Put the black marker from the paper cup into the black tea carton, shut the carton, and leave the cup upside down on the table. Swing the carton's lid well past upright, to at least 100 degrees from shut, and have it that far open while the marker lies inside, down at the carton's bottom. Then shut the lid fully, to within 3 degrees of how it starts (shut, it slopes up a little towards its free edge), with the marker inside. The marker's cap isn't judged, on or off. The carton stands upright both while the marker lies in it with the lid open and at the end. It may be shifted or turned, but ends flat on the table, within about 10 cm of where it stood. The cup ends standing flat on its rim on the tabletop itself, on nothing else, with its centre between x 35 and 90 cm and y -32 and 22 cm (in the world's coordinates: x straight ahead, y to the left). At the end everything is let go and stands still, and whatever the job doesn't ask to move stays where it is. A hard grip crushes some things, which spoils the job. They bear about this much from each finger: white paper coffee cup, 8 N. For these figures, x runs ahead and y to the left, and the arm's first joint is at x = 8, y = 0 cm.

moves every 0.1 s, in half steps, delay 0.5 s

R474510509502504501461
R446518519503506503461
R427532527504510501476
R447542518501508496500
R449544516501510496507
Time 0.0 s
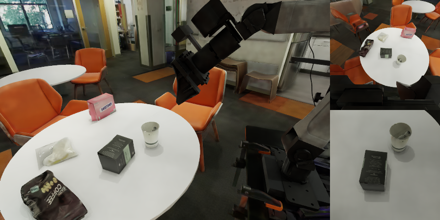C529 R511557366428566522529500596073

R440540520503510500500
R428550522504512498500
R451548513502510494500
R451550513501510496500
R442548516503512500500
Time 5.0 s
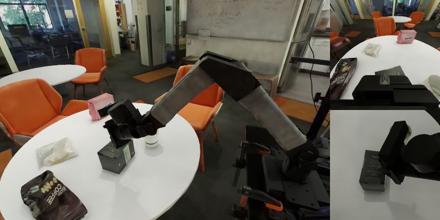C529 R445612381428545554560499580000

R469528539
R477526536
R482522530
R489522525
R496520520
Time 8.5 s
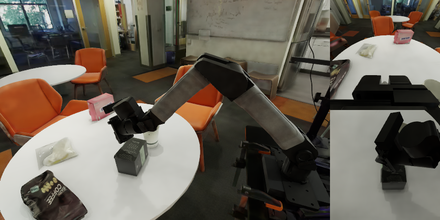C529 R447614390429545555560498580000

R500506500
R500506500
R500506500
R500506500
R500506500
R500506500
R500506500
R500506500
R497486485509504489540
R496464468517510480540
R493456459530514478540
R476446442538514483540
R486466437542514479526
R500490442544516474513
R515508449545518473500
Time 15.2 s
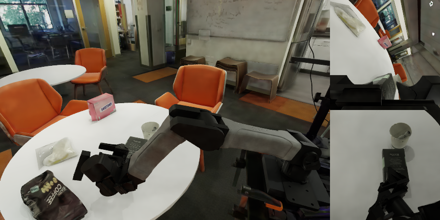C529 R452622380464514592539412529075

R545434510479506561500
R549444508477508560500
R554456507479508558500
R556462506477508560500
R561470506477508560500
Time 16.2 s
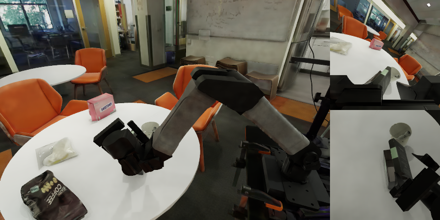C529 R468607379464513592580452537075

R548494497486504538500
R531486498491502529500
R525484498493502520500
R525484498495502515500
R528486498495502512500
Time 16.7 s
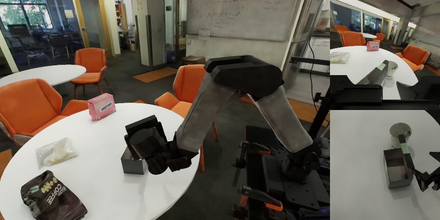C529 R480608378464512593591480537075

R527486499496502510500
R525484498498500511500
R525482498498500511500
R527484497498500509500
R522484496498500506500
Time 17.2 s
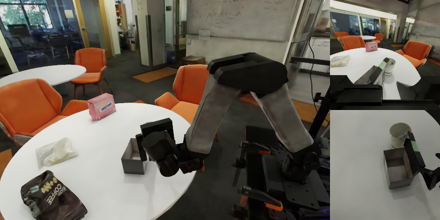C529 R486611378465512593593492536075

R514478496498500509500
R508476497498500509500
R508476497498500509500
R508476497499500507500
R508476497499500507500
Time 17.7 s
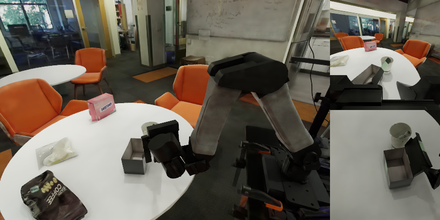C529 R490613378465512593593494536075

R505480497499500507500
R503488497
R503496497
hold
hold
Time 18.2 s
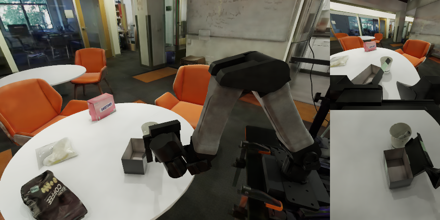C529 R490612378465512593593495536075

hold
hold
R490472496
R481446491
R455426503497496495500
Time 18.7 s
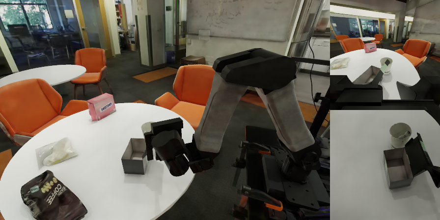C529 R491610377465512593593498536075

R426416515492492493500
R412434535486488488500
R409460551482484481500
R433484547485486487500
R437500548482482481500
R440520551479478469500
R438530565473476466460
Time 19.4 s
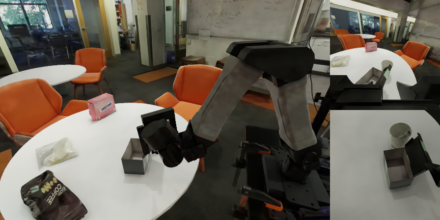C529 R486600377464516592592488538075

R444540571469476465460
R457550568465476464470
R462554562462474467492
R471556557461474472506
R480556557458476475500
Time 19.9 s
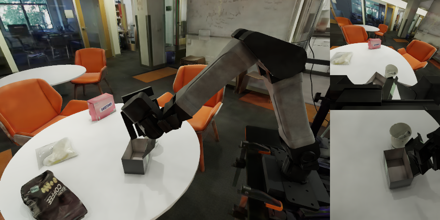C529 R475594386462531587587480545067

R493558554457476476500
R498558551455478479500
R510558546452478482500
R514558542449480485500
R519554533451480489500
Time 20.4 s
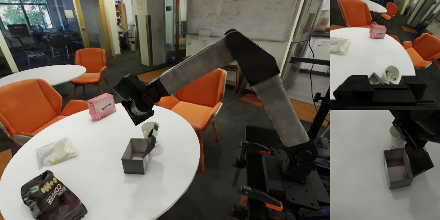C529 R472598399464557574577472558028

R516552527456482493500
R514548517461484496500
R502542510473488498500
R503538508477490499500
R506538508479492497500
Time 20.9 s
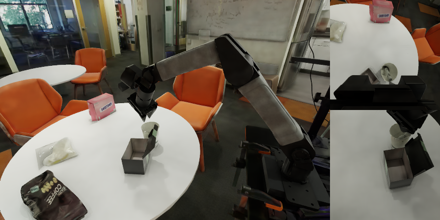C529 R477602409470580552568480570028

R514538512479492497500
R515538516479494497500
R517538517479494497500
R514538517480496499500
R509536513483496498500
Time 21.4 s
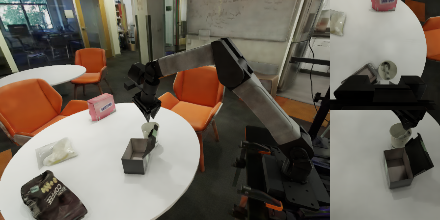C529 R480605411470589535564491576028

R506534511486496498500
R502532510490496499500
R501532508493496499500
R502532510493498499500
R504532511494498498500
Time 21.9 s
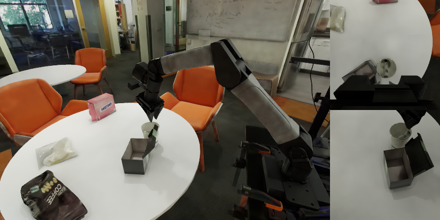C529 R484606413470592525563499578028

R504528511494498498500
R502518507
R500504503
R497496500
R498494499
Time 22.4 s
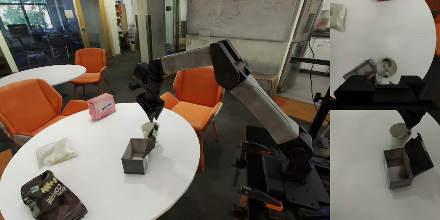C529 R484608413470593522562501578028

hold
hold
hold
R492520506504502498500
R484538515507504498500
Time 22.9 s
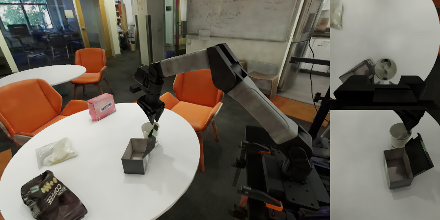C529 R484610414470593521562502579028

R483552517507506495500
R487558515504506493500
R494552510499504492500
R496540507498504490500
R497524503498504493500
R495520503500504494500
R496520502500504494500
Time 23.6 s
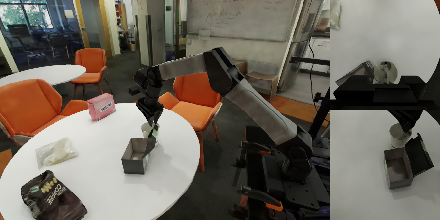C529 R482615416471593521562502579028

R497522500500504494500
R500526500498504493500
R503524497498504493500
R503524497
R504518495
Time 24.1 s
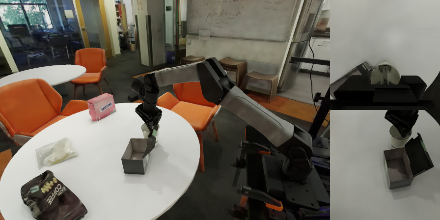C529 R481621417476595518562501578028

R504516495
R509514492
R507510492
R507508492
R505506494
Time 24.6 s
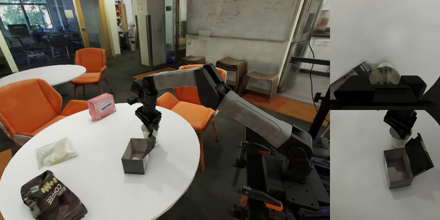C529 R481625417477596517562501578028

R504500498
R500492503
R497490503
R497490503
R497490503
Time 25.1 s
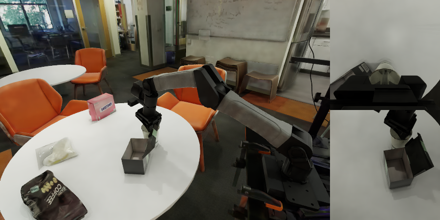C529 R482627416479596516563500578028

R499490502
R499490502
R499490502
R497490500
R497490500
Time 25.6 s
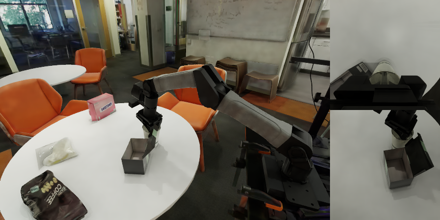C529 R483628416480597517564499577028

R497490500
R496492502
R499496502
hold
R500500500500498500495
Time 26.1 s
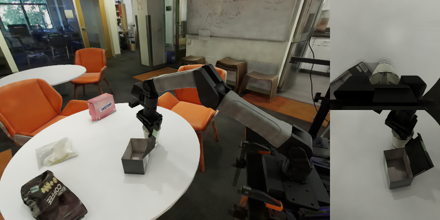C529 R483628416480597517564499577028

R498500499500498500495
R499500502500500500491
R499500502500500500491
R499500502500500500491
R497500500500500500493
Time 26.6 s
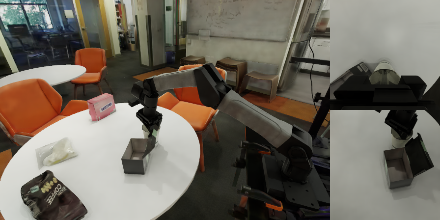C529 R483627416480596518564499577026

R499498502500500500495
R499498502500500500495
R497500500500500500505
hold
R501506498
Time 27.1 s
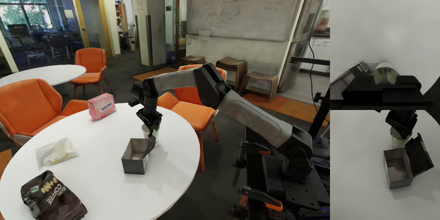C529 R483627416480596518564499577015

R501510498
R503510497
R501510498
R503514497
R503512497
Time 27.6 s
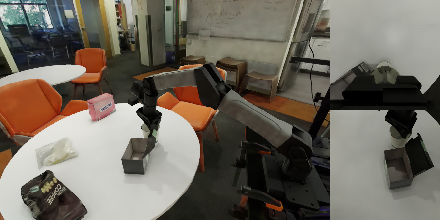C529 R482625417479596518564499577015

R503514497
R503514497
R504512498
R503512497
R503510497
R501506498
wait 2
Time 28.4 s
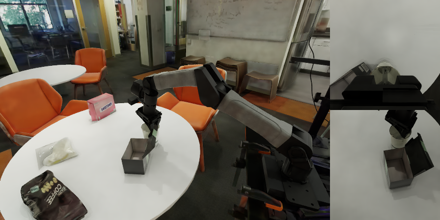C529 R482625417479596518564499577015

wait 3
R499484502
R497466503
R500434500503500505500
R500410500508500512500
R515380492511500518500
R518340489516500524500
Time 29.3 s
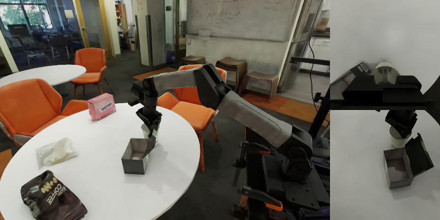C529 R483626417480597517564499577015

R507354495514500523500
R502356486517504520500
R506374471514508515500
R495406445515518505500
R472422431517526502500
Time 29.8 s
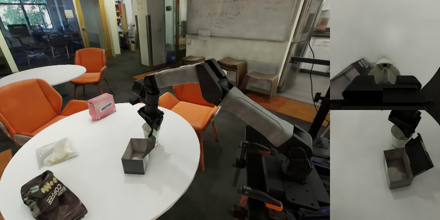C529 R486621414481597517564499577015

R467440437517526502500
R459454443520530504500
R453460457525536508500
R461470469523536507500
R457494461525534508500
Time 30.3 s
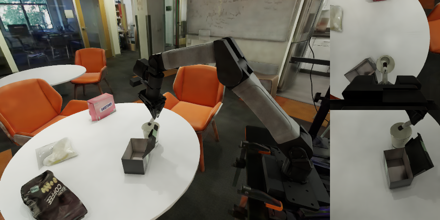C529 R485601408476593528568496573015

R460516457523534507500
R462522459523532507500
R474514475516524506500
R479508487516520509500
R483504496515516510500
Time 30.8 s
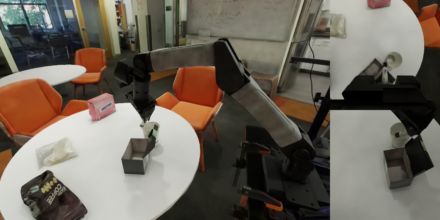C529 R477597396480589540577489563015

R485508495513514509500
R495518488510512504500
R499524483507508501500
R500526484506508500500
R505524488504506498500
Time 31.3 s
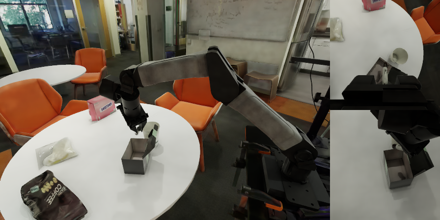C529 R470603388484584552585484551015

R504522490504506498500
R504520490504506498500
R501518490
R502514491
R502508494
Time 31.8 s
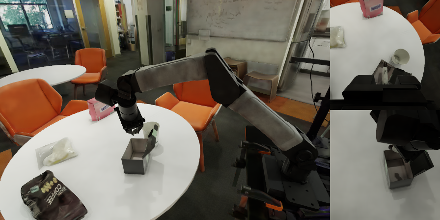C529 R467605386484580558588485545015

R503504497
hold
R503502497
R503502497
R503502497
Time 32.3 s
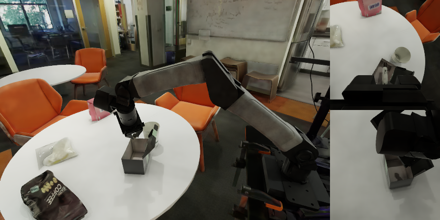C529 R467608385485579560589484543015

R504502498
hold
hold
R497494500
R497494500
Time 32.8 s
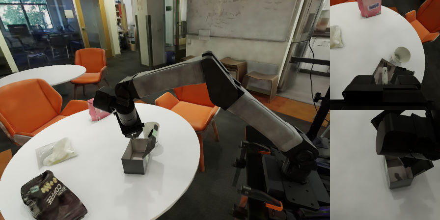C529 R467608384486579560589484542015

R497492500
R497492500
R497494500
R497494500
R497494500
R497494500
R497494500
R497494500
R497494500
R497494500
R497494500
R497494500
R497494500
R495516503502498504500
R492538506
R502560507503496497500
R513574506502496491500
R513584509504496490500
R519590509502496486500
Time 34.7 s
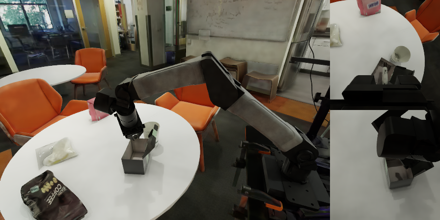C529 R467609384486578560589484542015

R524588505500496482500
R529592504499496480500
R533598502496496480500
R537602500496496478500
R544606498495496475500
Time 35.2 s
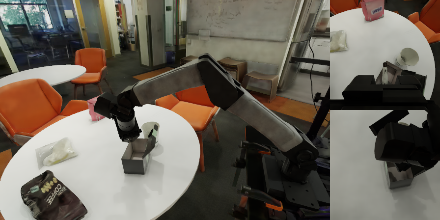C529 R461614386478575563590491542015

R547604498494496474500
R549606498492496472500
R551608496492496472500
R545604497491496474500
R539588497491498479500
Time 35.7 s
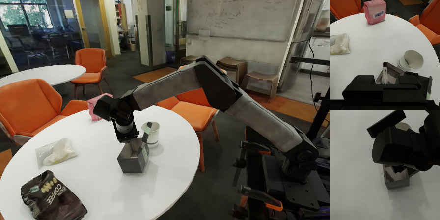C529 R458616388474571565590494542015

R539582497491498479500
R539582497491498479500
R541580496491498479500
R541580496491498479500
R541580496491498479500
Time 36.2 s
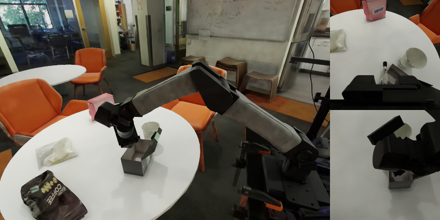C529 R459621387476572565590491543015

R542580497491498479500
R542576491490496478500
R542572491491496477500
R542568491491496479500
R539568492491496479500
R542568491491498479500
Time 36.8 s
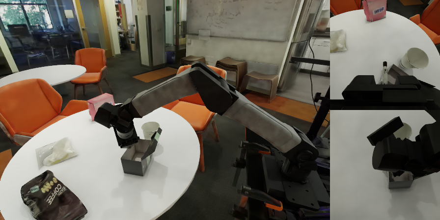C529 R458622388475572565590492543015

R541568493491498479514
R541568493491498479511
R538562493492498482506
R532560491490496484500
R533560492490498484500
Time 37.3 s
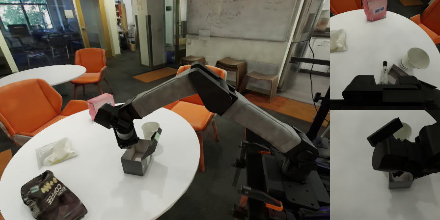C529 R458623388475571565590491543015

R514524499495498493500
R491478508
R491480508
R491480508
R481464510501500508500
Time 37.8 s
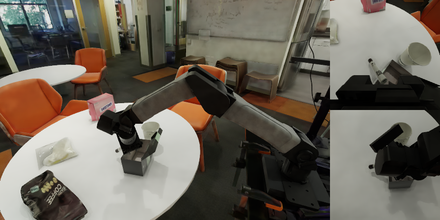C529 R464631386482576563588484545024

R473450513504500511500
R466434515502500513500
R457416519504500514500
R453398520505502515500
R456384523505502515500
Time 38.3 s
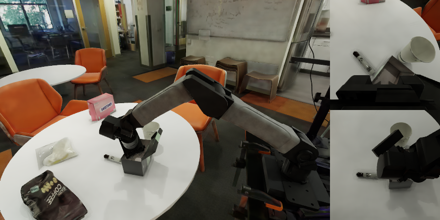C529 R465634385483577562588483545024

R459400523507502517500
R460422521507502519500
R466438521507502517500
R470442519507502517500
R467442519507502517500
